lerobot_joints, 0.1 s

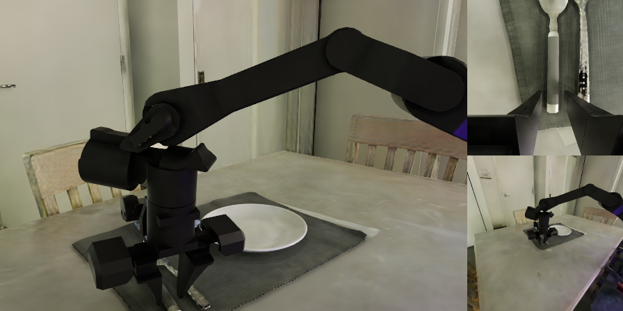R joints 30 145 124 -62 7 47, 456 236 25, 16 -5 -99, -31 -95 -1, 26. Camera 99 504 320, 65 -72 -24, -74 -67 0
{"j1.pos": 29.5, "j2.pos": 145.0, "j3.pos": 123.7, "j4.pos": -61.9, "j5.pos": 6.8, "j6.pos": 47.3, "grip.pos": 30}

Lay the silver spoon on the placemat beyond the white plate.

{"j1.pos": 29.6, "j2.pos": 145.3, "j3.pos": 123.0, "j4.pos": -61.1, "j5.pos": 6.7, "j6.pos": 47.4, "grip.pos": 31}
